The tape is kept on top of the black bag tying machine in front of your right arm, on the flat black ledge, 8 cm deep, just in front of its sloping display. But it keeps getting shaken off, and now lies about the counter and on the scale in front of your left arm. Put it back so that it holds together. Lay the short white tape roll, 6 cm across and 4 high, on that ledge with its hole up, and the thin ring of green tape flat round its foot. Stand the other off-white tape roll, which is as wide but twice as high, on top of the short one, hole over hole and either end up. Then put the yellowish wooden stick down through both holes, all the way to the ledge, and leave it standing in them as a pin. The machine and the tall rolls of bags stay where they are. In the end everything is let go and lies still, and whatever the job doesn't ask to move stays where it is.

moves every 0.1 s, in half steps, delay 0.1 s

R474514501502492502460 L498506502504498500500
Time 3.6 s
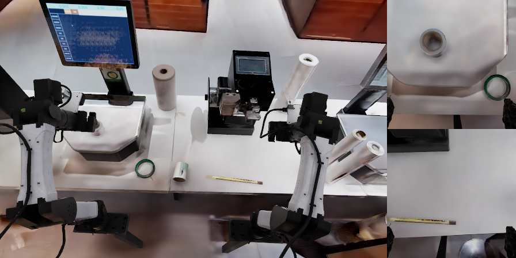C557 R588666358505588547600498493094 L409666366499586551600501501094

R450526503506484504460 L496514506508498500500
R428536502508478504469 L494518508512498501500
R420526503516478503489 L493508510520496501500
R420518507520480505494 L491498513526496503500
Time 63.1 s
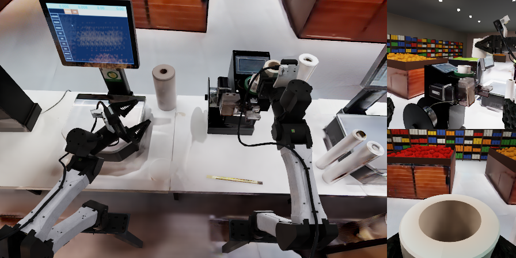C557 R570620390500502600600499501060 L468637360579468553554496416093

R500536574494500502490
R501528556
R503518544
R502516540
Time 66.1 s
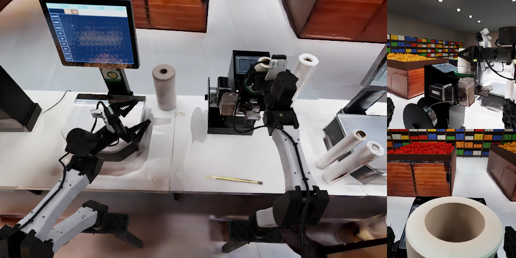C557 R570631408499504600600500501093 L468637360579468553554496416093

R501478414
R500466396
R490484398500498498500
R479518409494496496500
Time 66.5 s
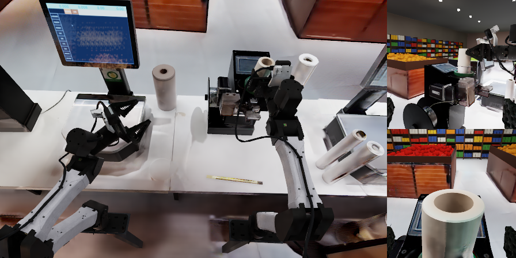C557 R570628399499502600600500501093 L468637360579468553554496416093

R465550422488494497500
R458564428486494495500
R458560428488494495500
R464554426490498493500
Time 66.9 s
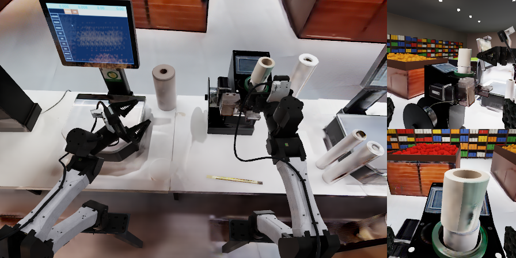C557 R565632384495503600600500505093 L468637360579468553554496416093

R468550424492498492500
R470552426492498492500
R474560431491498490500
R474566435491500488500
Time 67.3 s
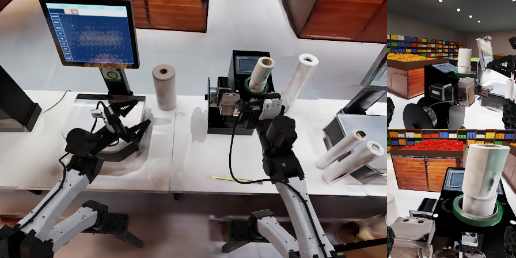C557 R559639372491505599600500509093 L468637360579468553554496416093

R477576443489498487500
R479578447487496485500
R485582455483486479500
R484584459478474473500
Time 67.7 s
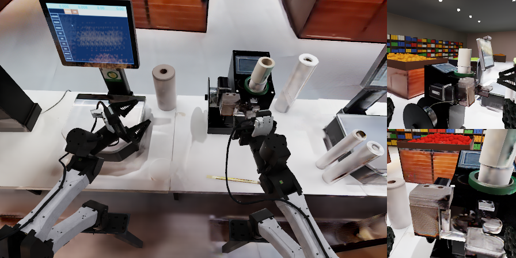C557 R554649363486508599599498514093 L468637360579468553554496416093

R478592461474464469500
R470600462470456470500
R462608462468452470500
R460610462470450470500
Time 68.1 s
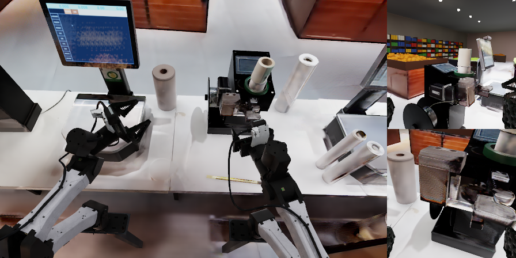C557 R553661359477520595596489526093 L468637360579468553554496416093

R460610464472448472500
R462608464474448473500
R464604466475450475500
R464602468477450477500
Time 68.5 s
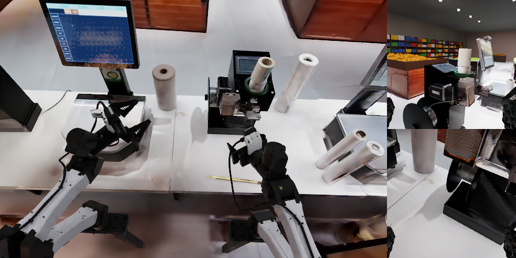C557 R550676356463535586588483545093 L468637360579468553554496416093

R466604470475448475500
R468608472473448476500
R468606472475446475500
R470604468475446477500
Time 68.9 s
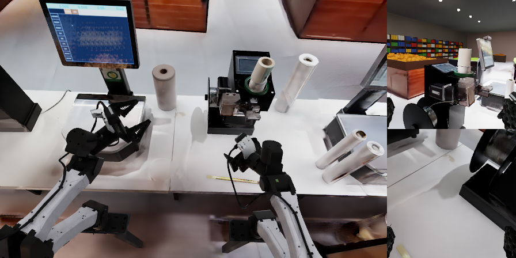C557 R547691355452550572575480563093 L468637360579468553554496416093

R472602466475446477500
R474598465475448479500
R474596465479452481500
R476594465481456485500
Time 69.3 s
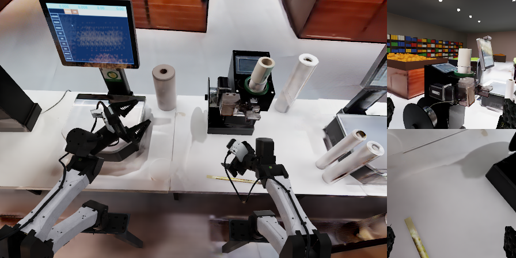C557 R544706354446563556560482578093 L468637360579468553554496416093

R478594465479456485500
R476586471481456487500
R479558477490464493500
R477544479492462492500
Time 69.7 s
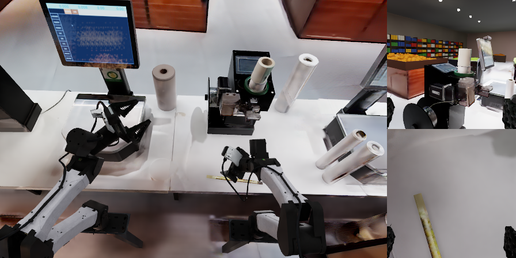C557 R544723351446576536544489589093 L468637360579468553554496416093

R477536481492462492500
R477542479488462493500
R479524485490468495500
R481512491494472496500
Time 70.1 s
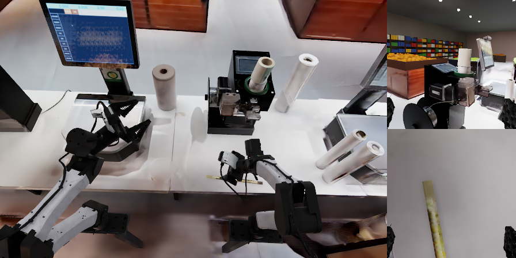C557 R543732349446580525532492595093 L468637360579468553554496416093

R483508491492474496500
R487512487490474495500
R489512483488476495500
R489512479486476493500
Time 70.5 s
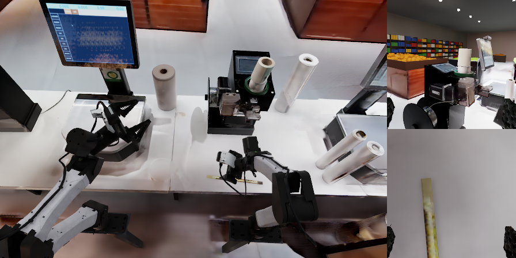C557 R542735351446582520524492597093 L468637360579468553554496416093

R491514476484478493500
R491514474484480493500
R493508474486484495500
R493502474488486497500
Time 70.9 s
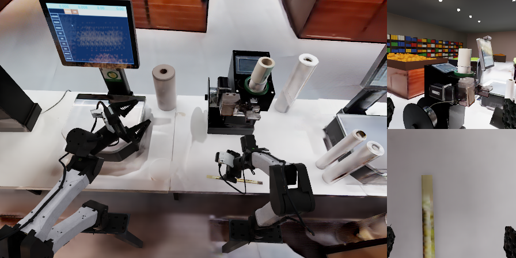C557 R542737351447583515518493598093 L468637360579468553554496416093

R493498474488488497500
R493498476488490499500
R493498476488490499500
R493498476488490499500
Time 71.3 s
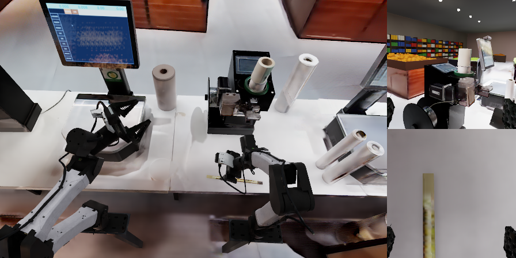C557 R542738351448584514515493599093 L468637360579468553554496416093

R493498476488492499500
R497500476488496499500
R499502478488498499500
R501502486492500500500
